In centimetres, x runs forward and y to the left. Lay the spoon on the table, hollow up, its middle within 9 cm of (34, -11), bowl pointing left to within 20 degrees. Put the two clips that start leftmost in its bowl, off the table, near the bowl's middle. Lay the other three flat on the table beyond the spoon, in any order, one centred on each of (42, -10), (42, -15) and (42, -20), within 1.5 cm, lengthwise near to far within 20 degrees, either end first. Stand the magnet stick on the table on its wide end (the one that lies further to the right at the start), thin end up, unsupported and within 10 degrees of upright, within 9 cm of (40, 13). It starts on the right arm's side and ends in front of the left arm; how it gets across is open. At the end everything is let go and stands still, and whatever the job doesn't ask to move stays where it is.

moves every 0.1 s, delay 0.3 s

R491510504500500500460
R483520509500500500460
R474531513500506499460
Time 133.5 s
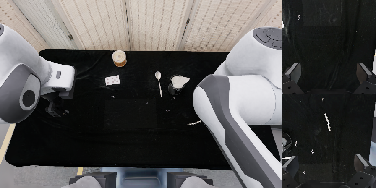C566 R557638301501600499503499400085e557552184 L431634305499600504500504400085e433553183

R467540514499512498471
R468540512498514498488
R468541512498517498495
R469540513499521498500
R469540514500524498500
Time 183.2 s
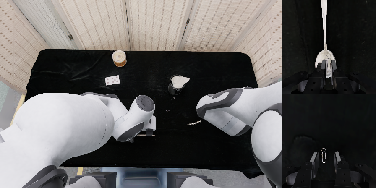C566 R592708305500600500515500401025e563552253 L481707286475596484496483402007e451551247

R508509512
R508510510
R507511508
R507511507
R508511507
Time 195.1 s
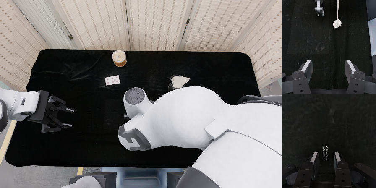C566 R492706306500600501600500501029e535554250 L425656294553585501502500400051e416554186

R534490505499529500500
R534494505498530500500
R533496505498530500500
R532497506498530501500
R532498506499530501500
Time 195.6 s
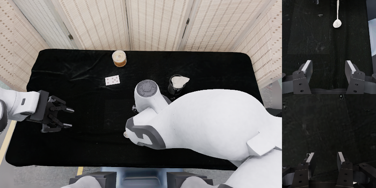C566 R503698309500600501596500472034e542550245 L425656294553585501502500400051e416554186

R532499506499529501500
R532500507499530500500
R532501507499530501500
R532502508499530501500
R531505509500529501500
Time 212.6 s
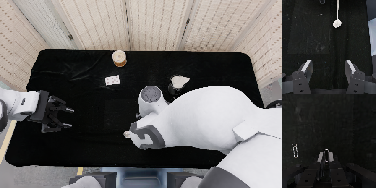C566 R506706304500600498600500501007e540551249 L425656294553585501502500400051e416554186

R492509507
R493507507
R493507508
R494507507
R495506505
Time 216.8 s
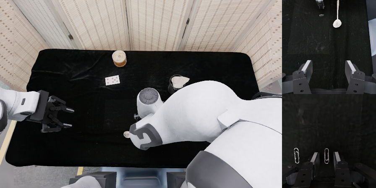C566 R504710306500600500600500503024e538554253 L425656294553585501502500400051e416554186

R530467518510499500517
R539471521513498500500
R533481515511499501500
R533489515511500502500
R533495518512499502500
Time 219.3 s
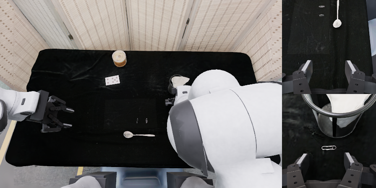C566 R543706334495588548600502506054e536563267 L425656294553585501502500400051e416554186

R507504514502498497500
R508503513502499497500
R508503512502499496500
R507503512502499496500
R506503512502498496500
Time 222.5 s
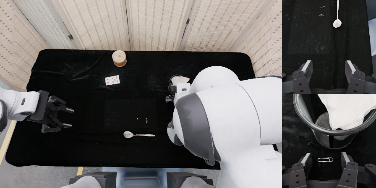C566 R544707339497587550600500507045e539565271 L425656294553585501502500400051e416554186

R499515511
R500517509
R500518507e499516516
R501519505e500516517
R501519504
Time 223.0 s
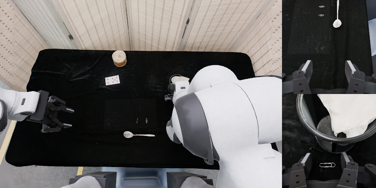C566 R543707341497586550600499508045e539565272 L425656294553585501502500400051e416554186

R504518504
R505518505
R505517506
R500500500500500500500
hold
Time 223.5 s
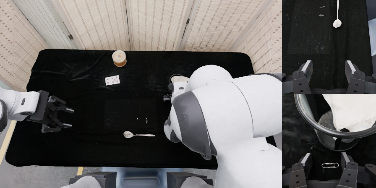C566 R542711342497587549600500506045e539568274 L425656294553585501502500400051e416554186

hold
hold
R503501499
R503501499
R503501499
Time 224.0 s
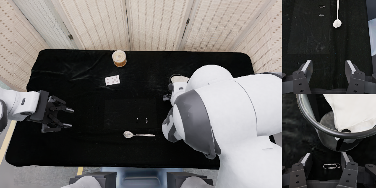C566 R541711342497587550600501505045e540568274 L425656294553585501502500400051e416554186

hold
hold
hold
hold
hold
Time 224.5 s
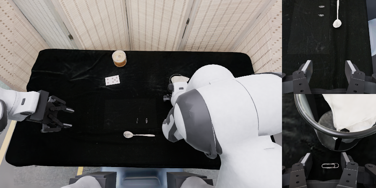C566 R542711342497587549600500506045e540567274 L425656294553585501502500400051e416554186

R503501499498499499500
R506501498497498499500
R507501497496498499500
R506501498497498499500
R503501498
hold
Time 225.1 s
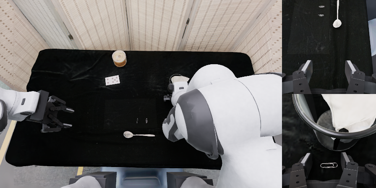C566 R542711342497587549600500506045e541567274 L425656294553585501502500400051e416554186

R498501499
R498501499
R498501499
R498501499
hold
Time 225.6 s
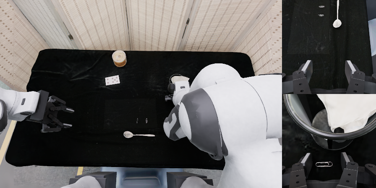C566 R544711341498588547600498507045e542566273 L425656294553585501502500400051e416554186

hold
hold
R499501500500501501460
R500501500500501501460
R500501500500502501460
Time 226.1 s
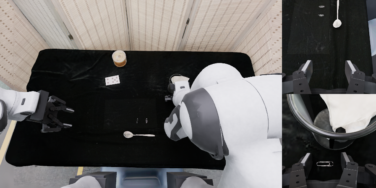C566 R544711341497589546600498509045e543566273 L425656294553585501502500400051e416554186

R506503501500503500471
R506503501500503499475
R505503501500502499475
R503503501500502500475
R501503501
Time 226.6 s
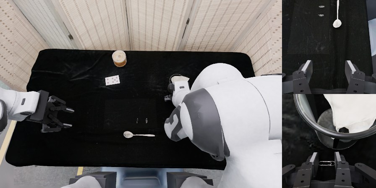C566 R543710341496589546600500509025e543566273 L425656294553585501502500400051e416554186

R501503501
R501503501
R501503501
R501503500
R500503500
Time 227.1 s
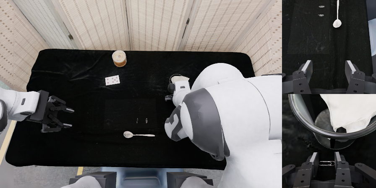C566 R544710341497589546600500508025e543566273 L425656294553585501502500400051e416554186

R500503500
R499503500
R499503500
R499503500
R499503500
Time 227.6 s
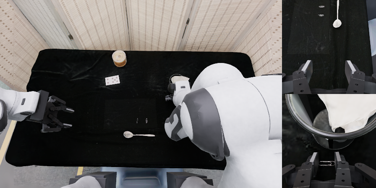C566 R544710341497589546600500507025e543565273 L425656294553585501502500400051e416554186

R499503500
R497496495
R495489489
R493484484498507500490
R491478479495515502490
R485475475494520503490
R480471473494523504490
R476471473495525504490
R473473473496526504490
R470478474496526505490
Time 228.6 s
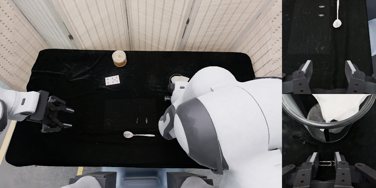C566 R544709338505591542599499490025e537563267 L425656294553585501502500400051e416554186

R470483475497526504490
R471487478498527504490
R473490482499527502490
R476493485499528499490
R479495488500528497490
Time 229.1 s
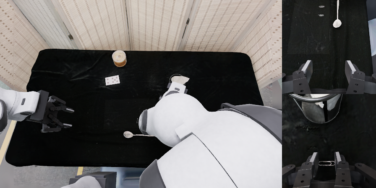C566 R537703328516593532590500457025e522559248 L425656294553585501502500400051e416554186

R481496489501528495490
R482497489501527494490
R483498488501527493490
R483498487502527493490
R482499486502527493490
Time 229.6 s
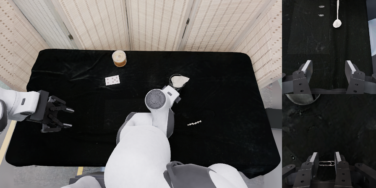C566 R528702320524595521568499427025e505564227 L425656294553585501502500400051e416554186

R482499485502527493490
R482501485503527493490
R483501485503527493490
R489500490502518494490
R492502491502517494490
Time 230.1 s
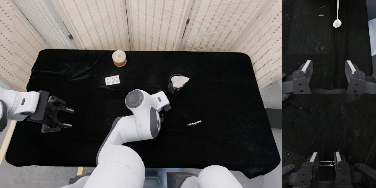C566 R520703313536592512537497407025e494576212 L425656294553585501502500400051e416554186

R495504491502517494490
R495506490502516495490
R497508493501510496490
R499508495500505497490
R501509496499502498490
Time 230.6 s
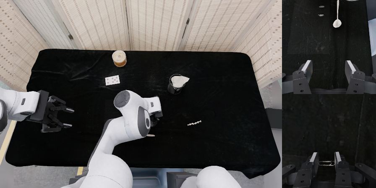C566 R517705309544590504511499401025e489584206 L425656294553585501502500400051e416554186

R501509496
R500510497
R500510498
R499507499
R498505501
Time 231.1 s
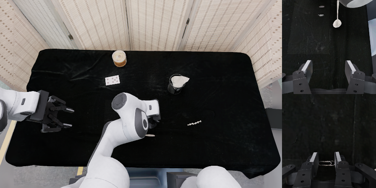C566 R517707307548588503505500400025e487588206 L425656294553585501502500400051e416554186

R496503502
R496502503
R495502503
R496502503
R496502502
R498501501
hold
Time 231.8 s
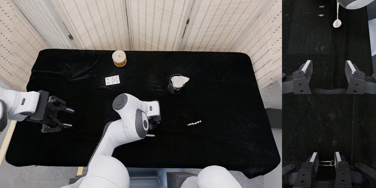C566 R518709306548588502505499400025e486588207 L425656294553585501502500400051e416554186

hold
hold
hold
hold
hold
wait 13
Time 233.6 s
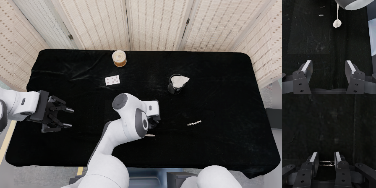C566 R517710307547588502505500400025e486588207 L425656294553585501502500400051e416554186

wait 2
R501500499500500500514
R501500499500500500513
R501500499500500500513
R501500499500500500507
hold
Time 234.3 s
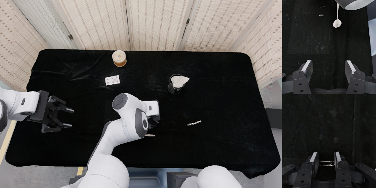C566 R517710307547588502505499400028e486588207 L425656294553585501502500400051e416554186

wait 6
R497489500
R495478499
R510466495500498499500
R527457489500495498500
R541463484499494498500
R548473481497493499500
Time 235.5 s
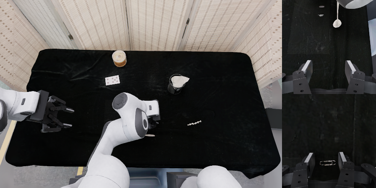C566 R517709307546589502505500400037e487587207 L425656294553585501502500400051e416554186

R549483483497492499500
R549488486497491499500
R548491489498491499500
R546491490498491499500
R545494491498491499500
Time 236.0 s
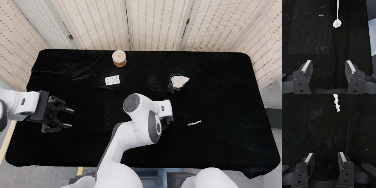C566 R531697303547588506509502400037e493579200 L425656294553585501502500400051e416554186

R544496491498490499500
R542499492498491499500
R540505494498492500500
R536510498498493501500
R530514500498494501500
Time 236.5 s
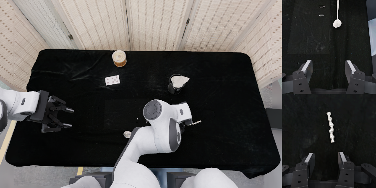C566 R549696300549587510518501402037e497574203 L425656294553585501502500400051e416554186

R523515501498495502500
R516512503498496502500
R511511504499496502500e500499530
R508510504499497501500e498502525
R507509504499497500500
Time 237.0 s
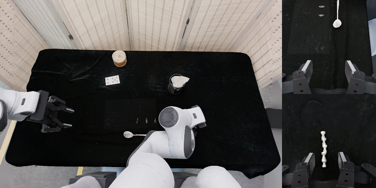C566 R563699298550586513524500403037e499570213 L425656294553585501502500400051e416554186

R507509505
R506508506
R506508507
R505508507
R502506507e498504516
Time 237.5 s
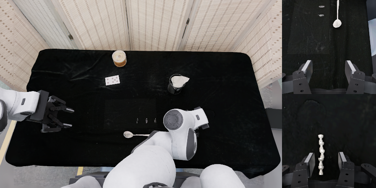C566 R566703298549586514526501403037e499569222 L425656294553585501502500400051e416554186

R500504508e498504511
R498503509
R498502509
R498502508
R499501508
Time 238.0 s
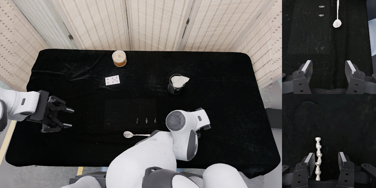C566 R568705297549586514526501403037e499570227 L425656294553585501502500400051e416554186

R500501508
R501501506
R501501503
hold
R501501498
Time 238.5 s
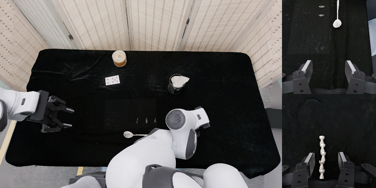C566 R567705299548587514527501404037e499570228 L425656294553585501502500400051e416554186

R501500498
R502500499
R502499500
R502499500
hold
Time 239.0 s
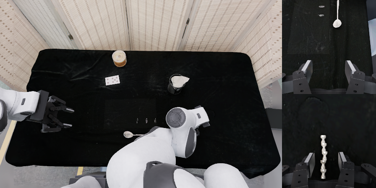C566 R567706299547587513527500404037e499570229 L425656294553585501502500400051e416554186

hold
hold
hold
hold
hold
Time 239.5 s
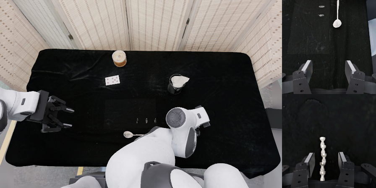C566 R568705299548587513527500404037e498570229 L425656294553585501502500400051e416554186

hold
hold
hold
hold
R500503502
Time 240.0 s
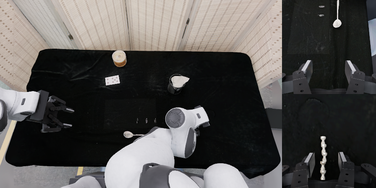C566 R567705299548586514528500404037e498571228 L425656294553585501502500400051e416554186

R500505503
R500508505
R501508506
R503508507500502500500
R503508507
R503508506
R502506505
R502504505
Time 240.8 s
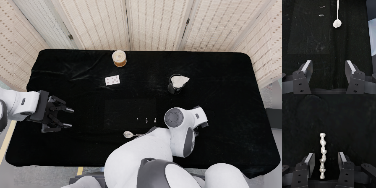C566 R567708299548587512527498404037e497572230 L425656294553585501502500400051e416554186

R502501506
R501500506
R501500506
R501500506
R501500505
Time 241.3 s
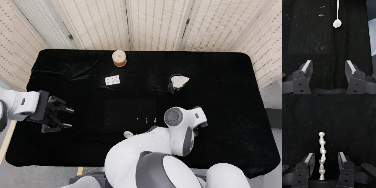C566 R567710299549587511526497404037e497573233 L425656294553585501502500400051e416554186

R501500503
hold
hold
hold
hold
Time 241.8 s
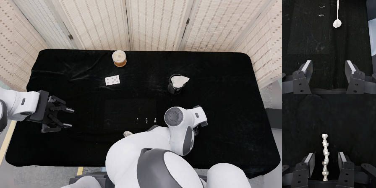C566 R568710301549586512526499403037e497573234 L425656294553585501502500400051e416554186

hold
R499500499500500501463
R499500499500500501463
R499500499500500501464
R499500499500500501479
R499500499500500501491
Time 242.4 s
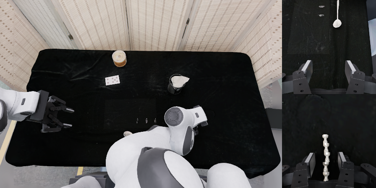C566 R568710301549586513526499403029e497573235 L425656294553585501502500400051e416554186

R499500499500500501491
R499500499500500501491
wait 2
R499500498
R499500498
R496487499
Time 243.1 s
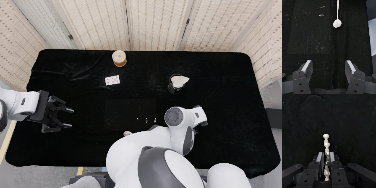C566 R568710301549586513526500403010e497573235 L425656294553585501502500400051e416554186

R493473499
R477457503500500508491
R462446505500500515491
R452454505500501519491
R449465503499500520491
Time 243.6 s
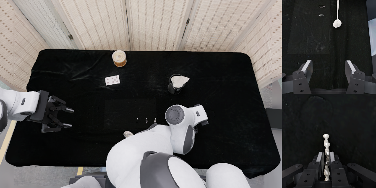C566 R567708302548587513525500403010e498572233 L425656294553585501502500400051e416554186

R451476504498500519491
R464483503498499513491
R462484508498500513491e513492484
R457483512499499514491
R449481515500500517491
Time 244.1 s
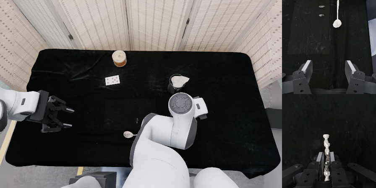C566 R551692305528595513522506403010e508562211 L425656294553585501502500400051e416554186

R454482514501499515491
R451484512500499516491
R449485510500499517491
R444485510499499518491e515491496
R451486509500498516491e512493497
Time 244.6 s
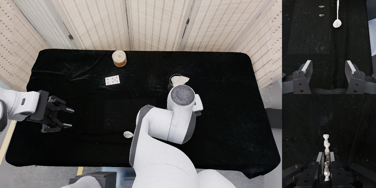C566 R538688307513599511518508402010e513558209 L425656294553585501502500400051e416554186

R449486508500498516491
R447486507500498517491
R442486506499498518491
R450488505499498516491
R448489504499498517491
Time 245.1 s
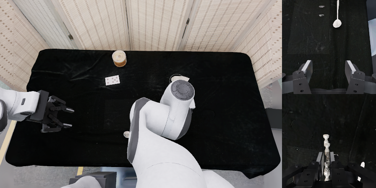C566 R524686309496599510514510402010e518555209 L425656294553585501502500400051e416554186

R446490502499498518491
R441491501499498519491
R449491501500497516491
R448492501500498516491
R446493501500498517491
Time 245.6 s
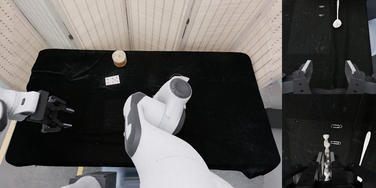C566 R508684309478597508510510401010e523552212 L425656294553585501502500400051e416554186

R441494500500498518491
R449494501501498515491e522493527
R449494502500498516491e528493536
R449494503500498517490
R445494504500499519490
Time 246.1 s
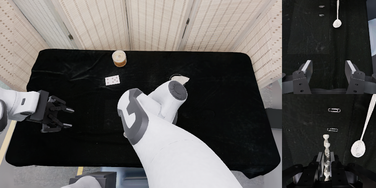C566 R491684306461592505507509401010e530549220 L425656294553585501502500400051e416554186

R453492505500499516490
R453491506500498516490
R452495503500498515490
R448499501500498515490
R459504501501498510490
